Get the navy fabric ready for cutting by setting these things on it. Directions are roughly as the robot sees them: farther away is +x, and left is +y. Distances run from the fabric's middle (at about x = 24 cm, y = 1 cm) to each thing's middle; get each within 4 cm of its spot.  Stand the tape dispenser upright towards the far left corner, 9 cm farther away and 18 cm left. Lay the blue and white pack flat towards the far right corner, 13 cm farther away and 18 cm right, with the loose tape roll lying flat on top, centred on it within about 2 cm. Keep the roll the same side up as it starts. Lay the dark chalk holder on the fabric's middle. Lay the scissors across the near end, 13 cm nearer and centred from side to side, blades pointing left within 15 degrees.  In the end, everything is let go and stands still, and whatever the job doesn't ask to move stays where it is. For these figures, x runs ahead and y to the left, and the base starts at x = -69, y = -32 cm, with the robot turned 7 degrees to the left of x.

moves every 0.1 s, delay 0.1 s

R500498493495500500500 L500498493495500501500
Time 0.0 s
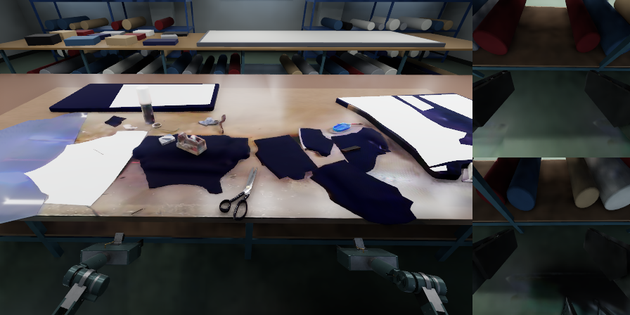C536 R611691372500567574600501499080e615646233 L406688374501565576600498500080e399646234 E500536

R503499484489500500500 L500499485489500502500
R502494475483500500500 L500494476483501501500
R504490468478501499500 L500489469477501501500
R504474468474502499500 L499473469473503501500
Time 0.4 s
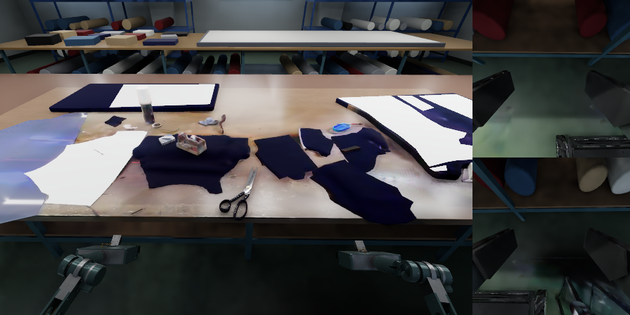C536 R609690363499582558600502500080e615645238 L406687365500580560600499500080e397645239 E500536

R504461467471504500500 L500461468470504501500
R504446484479506500500 L499446484477506502500
R503440497485507500500 L499437497483508501500
R503438501487507501500 L499434502486508502500
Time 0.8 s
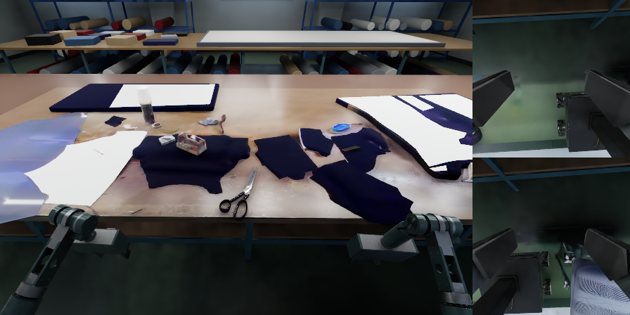C536 R610668351502598521600500491080e616640262 L406666352502598519600499491080e394638266 E500536

R503437504489507501500 L499434504488508502500
R509440509493512501500 L506443518495515501500
R516444513497517501500e506470545 L514451533501522500500e503466546
R527466521507522498500e508484521 L519473542507526498500e500476529
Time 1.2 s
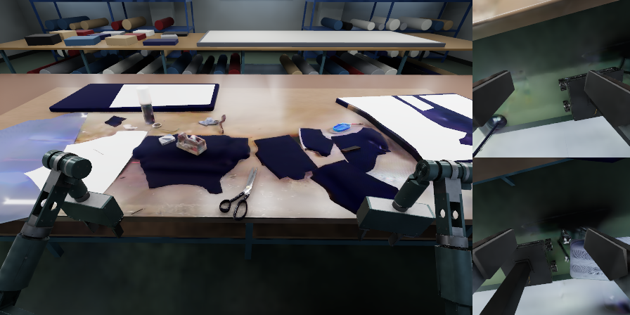C536 R613643353501600508596501474080e616631282 L408641359503600509595500469080e393626287 E500536

R538485529515526494500 L524491551514528494500
R540496527515526491500 L520498543512524493500
R540500526514525489500 L516500536509520494500
R539501525513525488500 L511500526506514495500
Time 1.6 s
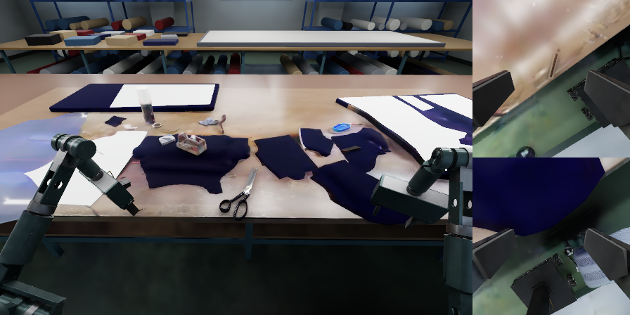C536 R630638366521594528578501437080e616629286 L419639379520595523576500435080e392620294 E500536

R539501525513525487500 L506500516503509497500
R533502522510521488500 L503500508501504499500
R528502518507518489500
R521501512504514492500
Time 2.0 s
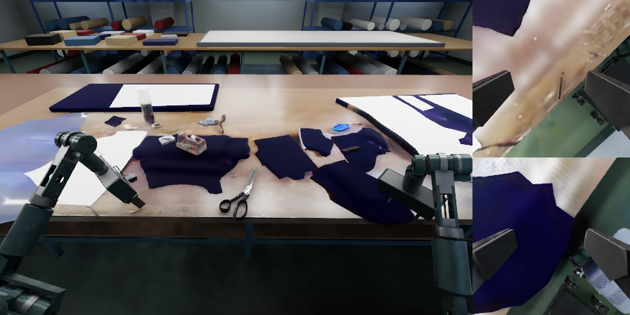C536 R643638376545583532555502417080e615629285 L421639384524594525571501429080e391618296 E500536

R514501508502509495500
R508501503500504497500
R503501499
R502501499
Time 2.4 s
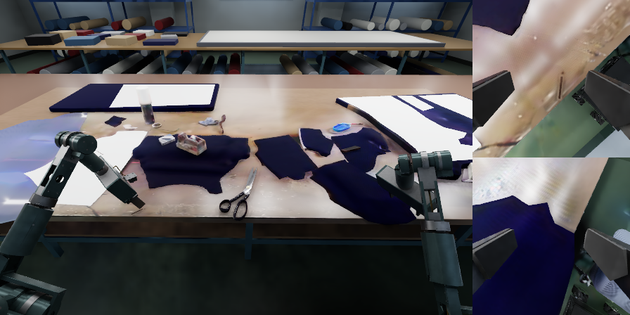C536 R647638379554579530546502411080e614628287 L420639384524594525571500429080e391618296 E500536

R503501499
R503501498
R502500499
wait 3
R500493500e500493500 L500493500e500494499
R500486500e500486500 L500486500e500487499
R500482499e500483500 L500482500e500484500
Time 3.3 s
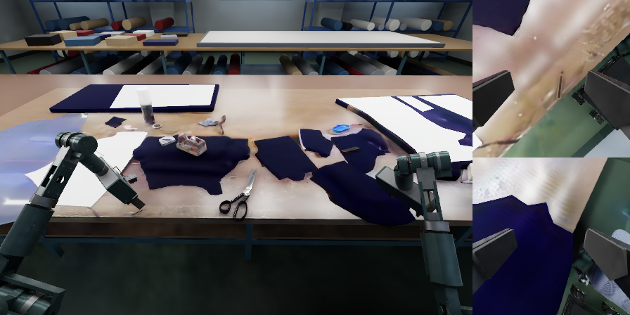C536 R643640380554579528546500411080e608629288 L415641386524594524570500429080e385619299 E500536

R500483500e500482499 L500483500e500483499
R500481500e500480499 L500482499e500481498
R500482500e500482500 L500482500e500482499
R500482500e500482500 L500482500e500482500
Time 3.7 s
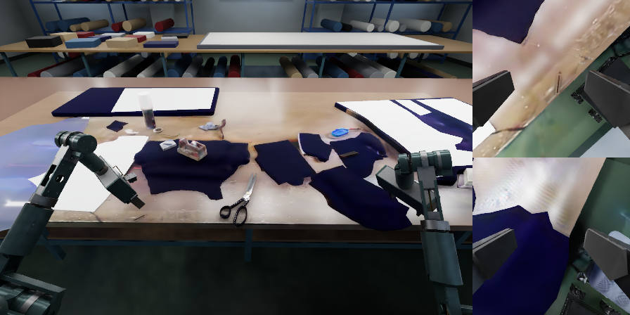C535 R640641378554579528546500411080e606630287 L412641383524594524571500429080e382620296 E500536

R501483500e499481498 L500483501e501481498
R501481500e499479498 L500482500e500480498
R500482500e500481499 L500482500e500481499
R500482500e501482499 L501482500e500482499
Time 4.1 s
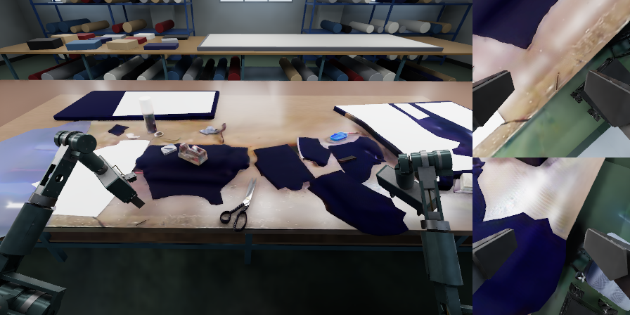C535 R642641381555579529546501411080e607631289 L414641386524594524570500429080e384621299 E500536

R500482500e500482500 L501482500e500483499
R500483500e500484500 L500483500e500484499
R500490500e500490500 L500490500e500491499
R500497500e500495498 L500497500e500496498
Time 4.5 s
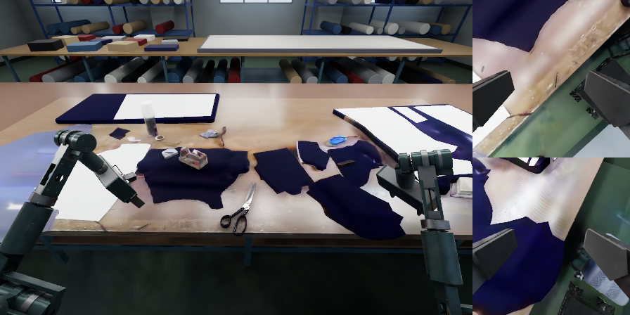C535 R640639381555579529545501411080e605629289 L412639387525594524570500429080e382619300 E500536

Re500497499 Le500498499
Re500499500 Le500500499
Re500499500 Le500500499
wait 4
B505501500
B510501500
B514502499
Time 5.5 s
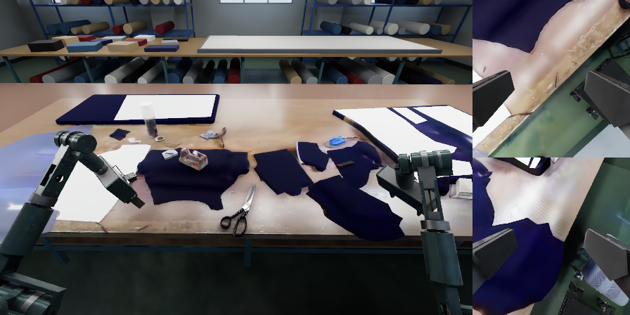C535 R640640381555579529545501411080e605630290 L412641387524594524570500429080e382620301 E500536

B518503499
B519504499
B519504498
B519504498
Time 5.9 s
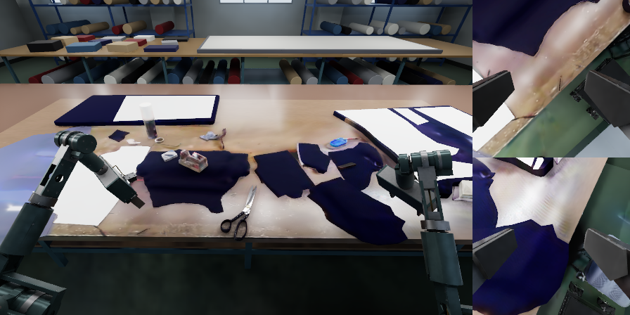C535 R641644379555579528544501410080e606633288 L414644388525594524569500428080e383623301 E500536

B519503498
B519503498
B520503498
B520504498
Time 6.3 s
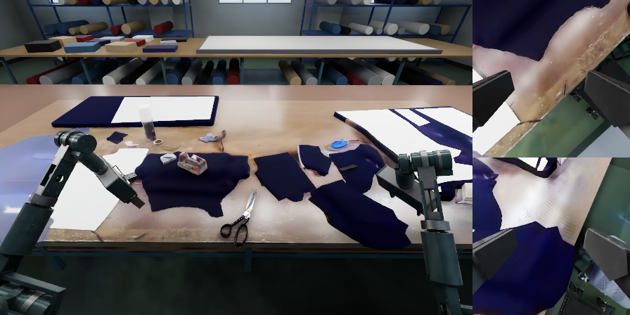C535 R640641383555579528545501411080e605630291 L413641390525594524570500428080e382621303 E500536

B520504498
B519504498
B519504498
B519503498
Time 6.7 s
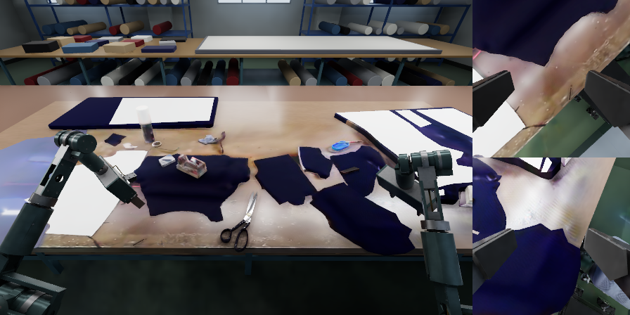C535 R640635382555579529546501411080e606624290 L413635387524594524571500429080e383615299 E500536

B519503498
B520503499
B520504499
B520504498
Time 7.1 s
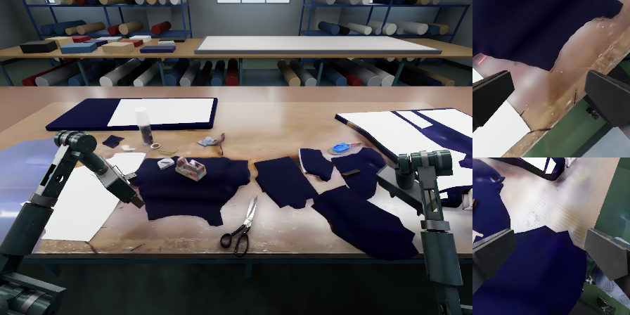C536 R640646381555579528544501410080e604636290 L413647390525594524569500428080e381626303 E500536

B519504498
B519504498
B519504498
B519504498
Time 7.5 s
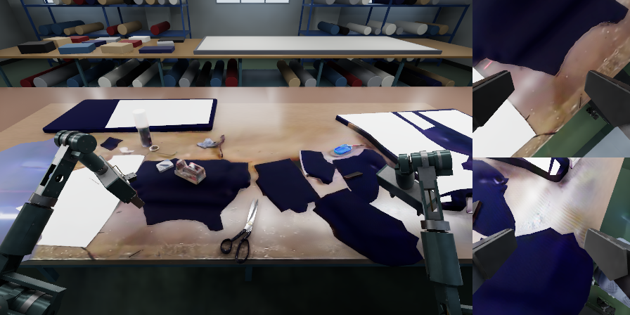C534 R639635383555579528545501411080e604624291 L412635391525594524570500428080e381614304 E500536

B519503498
B519503498
B519503498
B519504499
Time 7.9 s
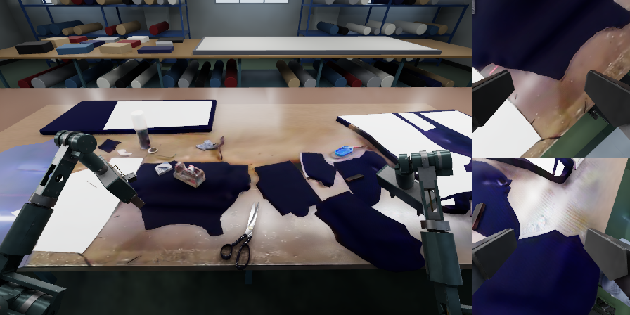C535 R642638383555579529546501411080e608627291 L414638388524594524570500429080e385617300 E500536

B520504499
B520504498
B520504498
B519503498
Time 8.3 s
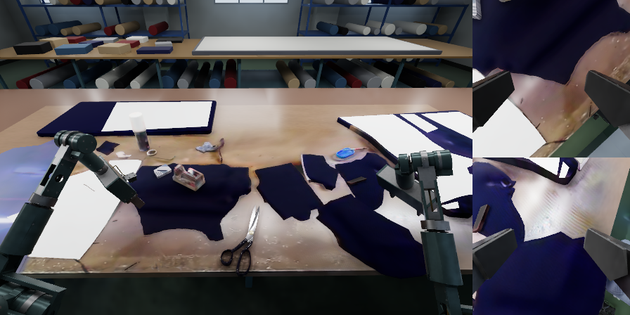C536 R641641379555579529545501411080e607630288 L414641385524594524570500429080e384620298 E500536

B519503498
B519503498
B519504498
B519504498
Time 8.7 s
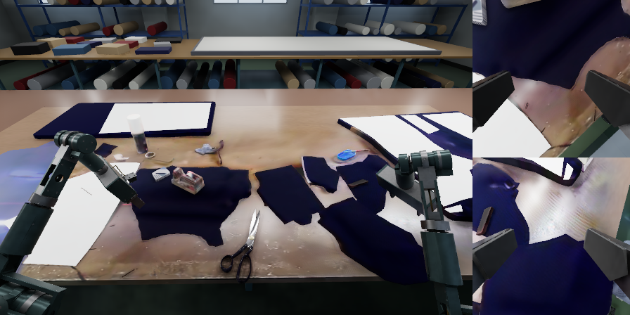C536 R643641381554579529547501412080e610630289 L415641384524594525571500430080e386620296 E500536

B519504498
B520504498
B520504498
B520504498
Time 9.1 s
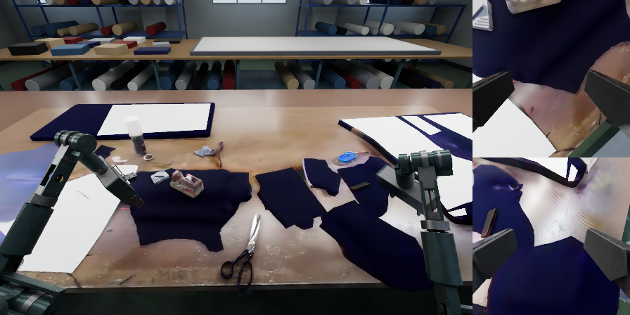C536 R647644379555579529545501411080e612633287 L419644385524594524570500429080e389623297 E500536

B519504498
B519503499
B519503499
B519503499
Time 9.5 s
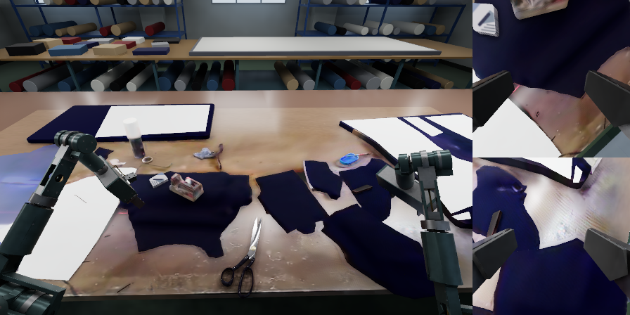C535 R639640382555579528545501411080e605630290 L412641388525594524570500429080e381620301 E500536

B519504498
B519504498
B519504498
B520504498
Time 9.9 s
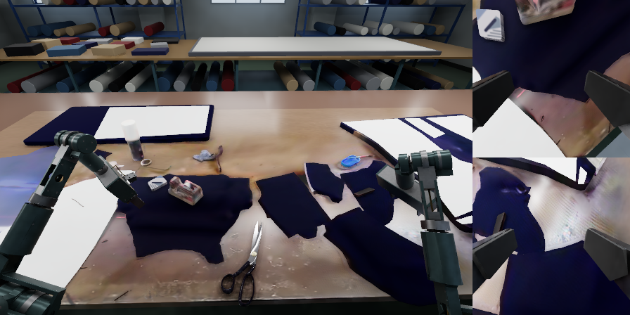C536 R642644379555579529546501411080e608634287 L415644385524594524570500429080e385624297 E500536

B520503498
B520503498
B520503498
B519504498
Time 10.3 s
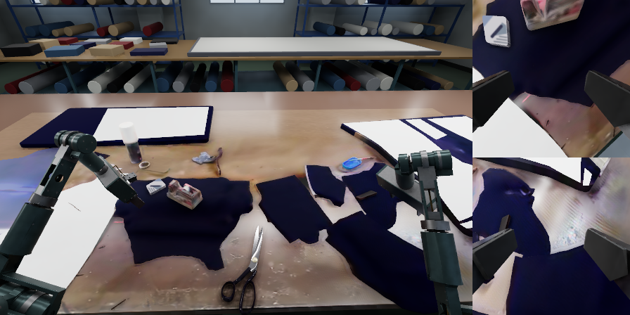C535 R641635386555579529545501411080e606624294 L413635392524594524570500429080e383614304 E500536

B519504498
B519504498
B519504498
B519504499
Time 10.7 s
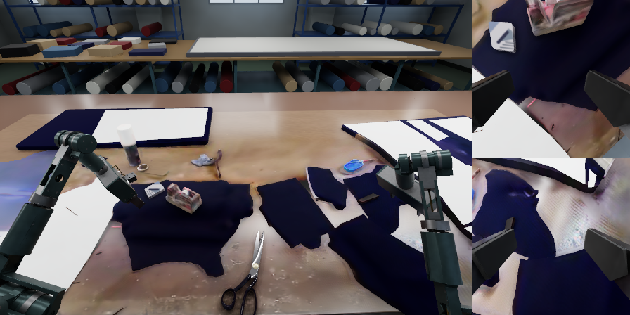C536 R642640381555579528545501411080e607629289 L414640387525594524570500429080e384619300 E500536

B519504499
B519504498
B519503498
B520503498
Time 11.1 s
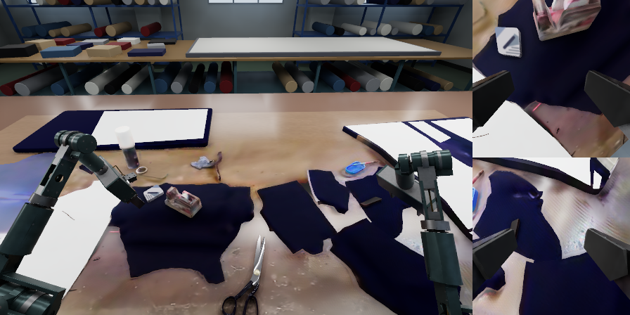C535 R641641382555579529545501411080e607631291 L414642388524594524570500429080e384621301 E500536

B520503498
B520504498
B519504498
B519504498
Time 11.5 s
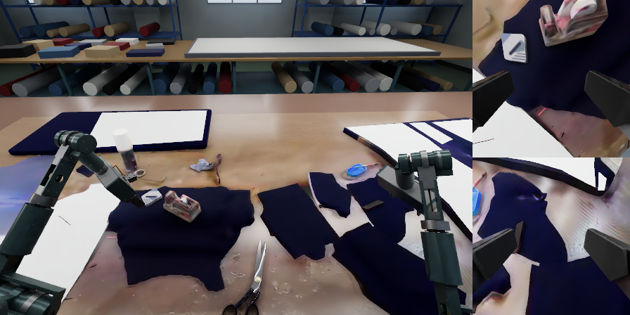C535 R641640382555579529546501411080e607630290 L414641387524594524571500429080e384620299 E500536

B519504498
B519504498
B519504498
B519504498
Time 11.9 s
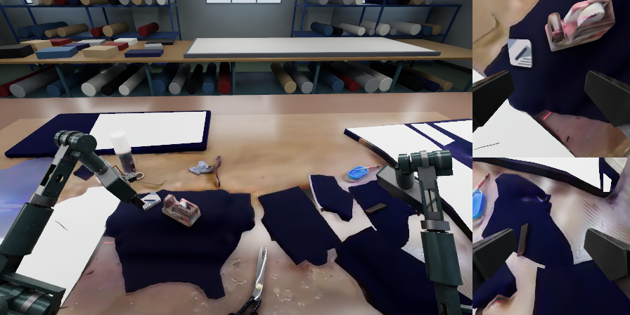C535 R642639380555579528545501410080e606628289 L414639389525594524569500428080e383618302 E500536

B519503498
B520503498
B520503498
B520504499
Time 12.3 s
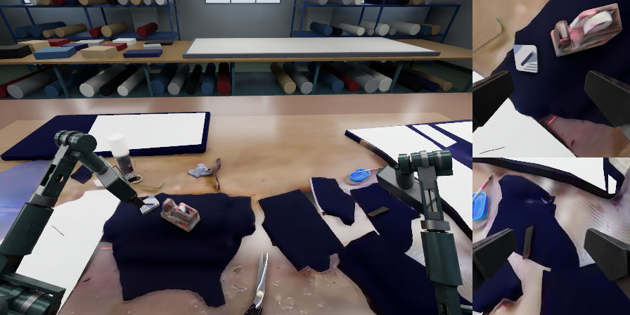C536 R643641381555579529545501411080e608631289 L415642387525594524570500429080e385621300 E500536

B519504499
B519504498
B519504498
B519504498
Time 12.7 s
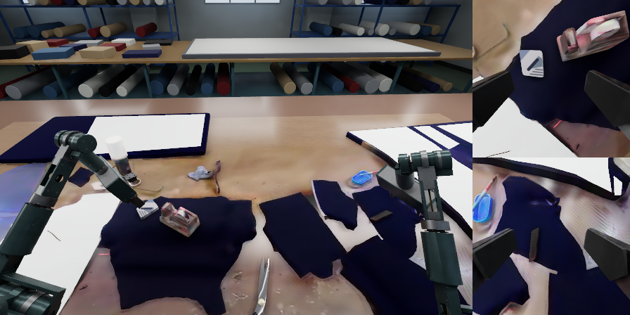C536 R639640381555579529546501411080e605629289 L412640386524594524570500429080e381619299 E500536

B519504498
B519503498
B519503498
B520503498
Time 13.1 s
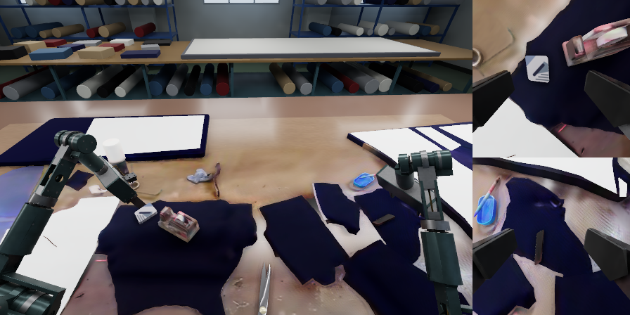C535 R643638381555579528545501411080e608627290 L415638388525594524570500429080e385617301 E500536

B520504498
B520504499
B519504499
B519504498
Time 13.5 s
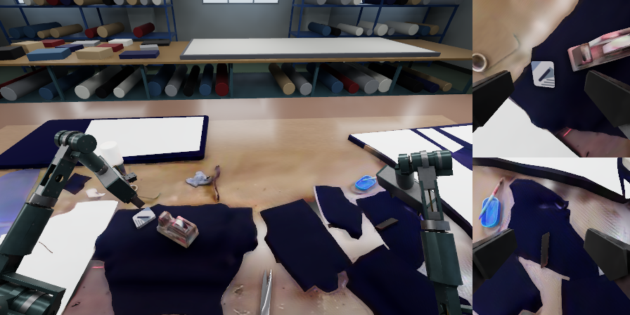C536 R645644378555579529545501411080e610633286 L418644384525594524570500429080e387624297 E500536

B519504498
B519504498
B514503499
B510502499
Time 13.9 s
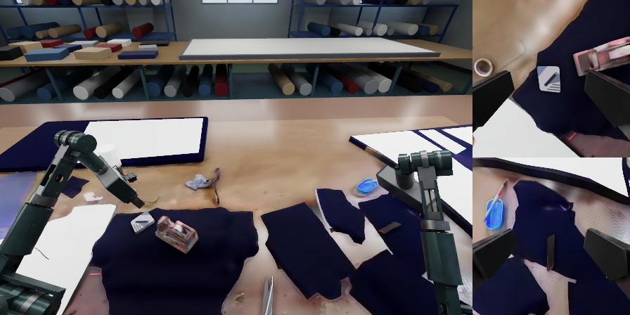C535 R642641384555579529545501411080e608630292 L415641390524594524570500429080e385620303 E500536

B505501499
hold
hold
hold
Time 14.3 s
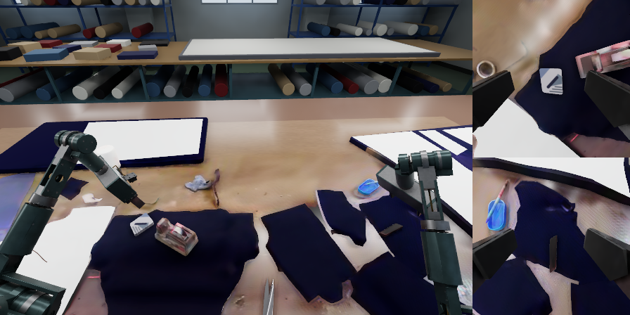C536 R640642380555579528545501411080e605632288 L413643387525594524570500429080e382622300 E500537

hold
E503582
E503582
E501536
E500505
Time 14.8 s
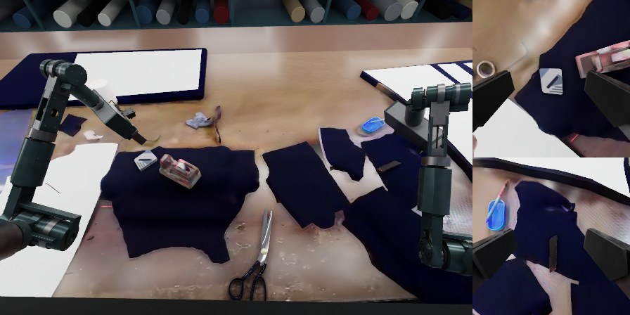C551 R642635380555579529546501411080e609624288 L415635384524594524571500429080e385614297 E500551

hold
hold
L499508500
L499516499500499500500
L499528496500497500500
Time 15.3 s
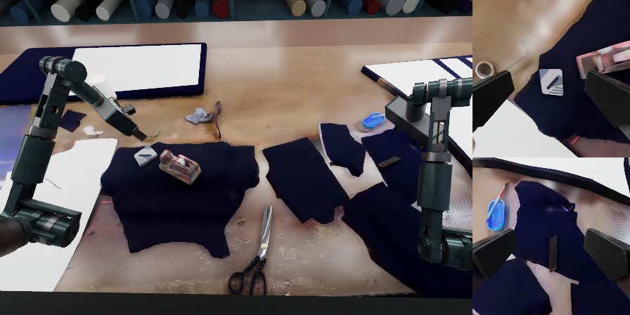C552 R645637376555579527544501410080e609626285 L418640387525594524569500428080e386619298 E500552

L498538495500497500500
L498540494500497500500
L498539495500497500500
L499529495499498500500
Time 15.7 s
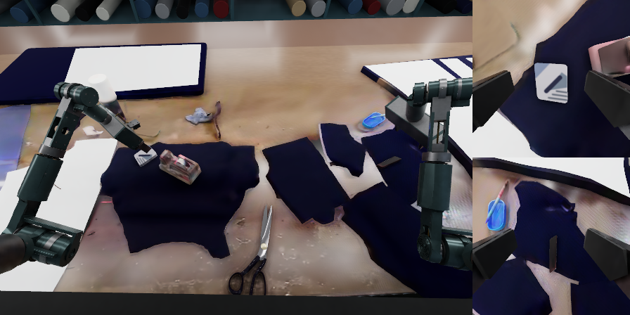C552 R645637376555579527544501410080e609626285 L417657385524593527573501432080e385625291 E500552

L499519496499498500500
L500509499
hold
hold
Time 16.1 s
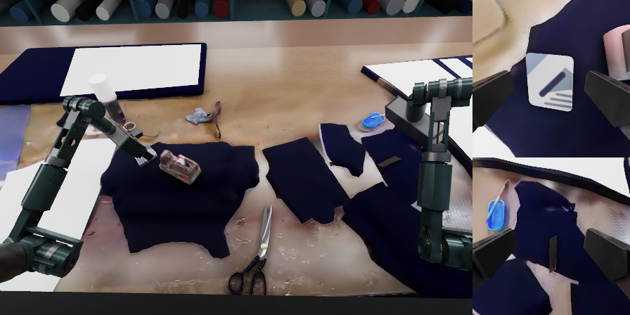C552 R645637376555579527544501410080e609626285 L416662384523594526574500433080e386627288 E500552

hold
L500501500
L500503499
L500503499
L501503500500499500500
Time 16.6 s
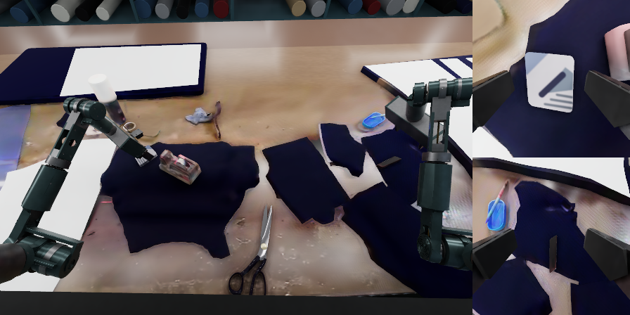C552 R645637376555579527544501410080e609626285 L416663384523594526574500433080e386627287 E500552

L501503500
L501504499
L500503499500499500500
L500503500
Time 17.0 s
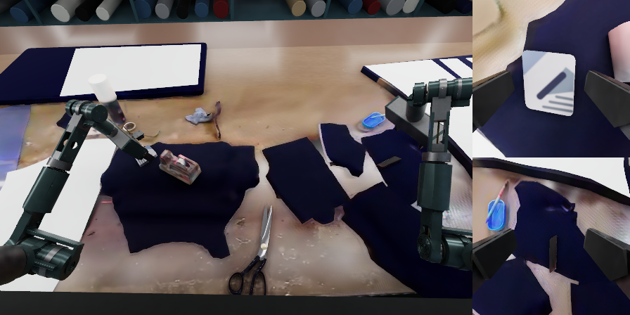C552 R645637376555579527544501410080e609626285 L416665384523594526575500434080e386628287 E500552

L500503500
L500503500
L500504500
L500504500
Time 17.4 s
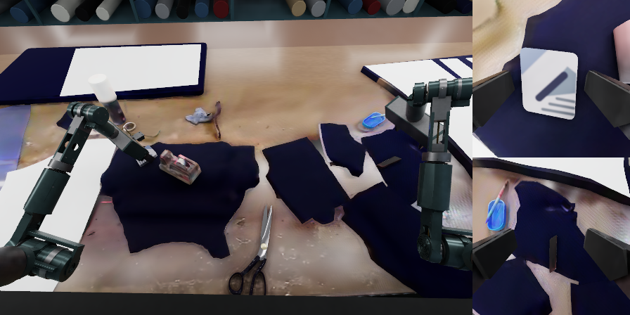C552 R645637376555579527544501410080e609626285 L416666384523594527575500434080e386628286 E500552

L500503500
L500503500
L500503499
L500503499
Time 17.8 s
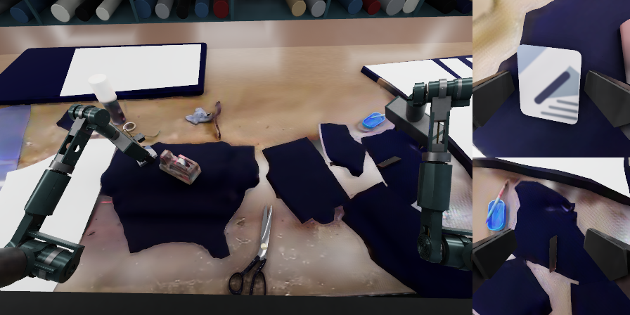C552 R645637376555579527544501410080e609626285 L416668384523594527575500434080e386629286 E500552

L500500500
L500500500
L500500500
L500498499
L500498499
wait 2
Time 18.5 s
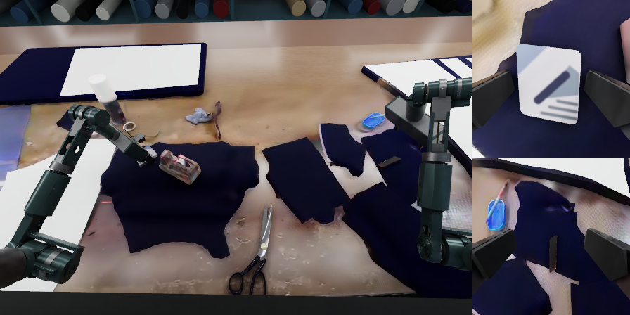C552 R645637376555579527544501410080e609626285 L416668384523594527575501434080e386629285 E500552

hold
L500498500500500500460
L500496500500500500460
L500497500500500500460
L500498500500500500460
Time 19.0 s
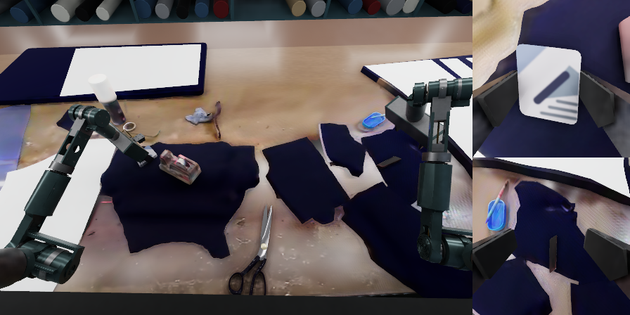C552 R645637376555579527544501410080e609626285 L417668384523594526575500434060e386629286 E500552

L500499500500500500460
hold
L500489500
L500479500
L504464501
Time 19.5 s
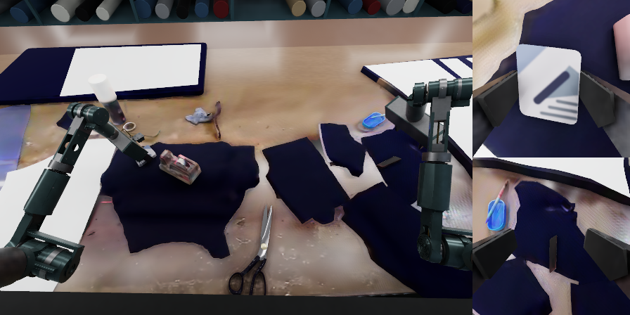C552 R645637376555579527544501410080e609626285 L417664383523594526575500434060e387627288 E500552

L507453501
L526453503
L545457503
L559474502
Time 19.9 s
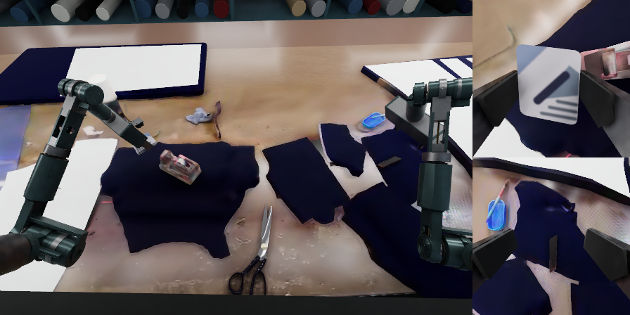C552 R645637376555579527544501410080e609626285 L424647383522594526576500435060e391624293 E500552

L566491502
L568498501
L568498501
L568499500
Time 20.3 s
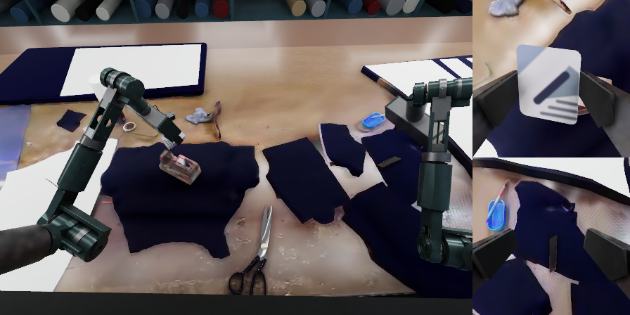C552 R645637376555579527544501410080e609626285 L456643384523594526576500434060e407619300 E500552

L568499500e522483514
L568499500e519479517
L564500502
L559516501
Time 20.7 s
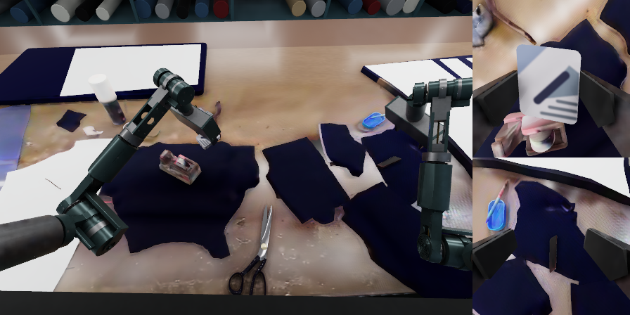C552 R645637376555579527544501410080e609626285 L485643384523594526575500434060e418613304 E500552

L553532500e518487505
L532540498e502493505
L510541500
L502533500
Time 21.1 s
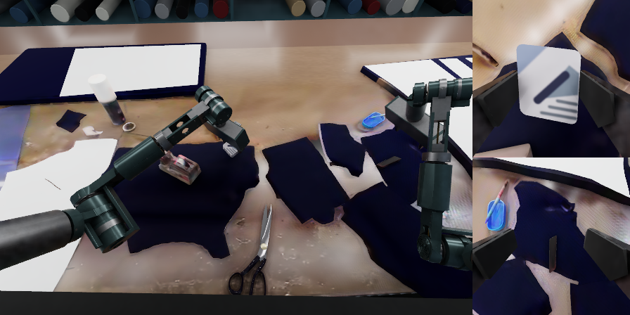C552 R645637376555579527544501410080e609626285 L500656384524593527575500434060e424609306 E500552

L500525498
L500516499e487496507
L500509499e485492510
L496504502
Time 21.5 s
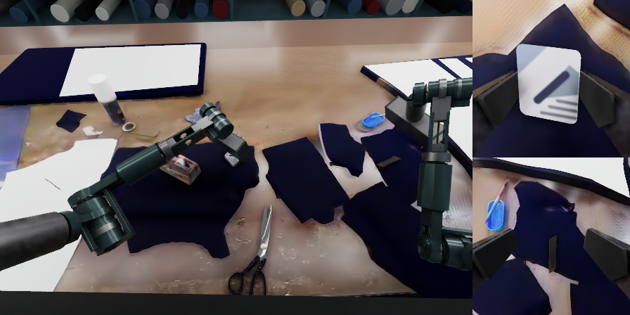C552 R645637376555579527544501410080e609626285 L500667384523594526575500434060e422610306 E500552

hold
hold
hold
L500499500500500500521
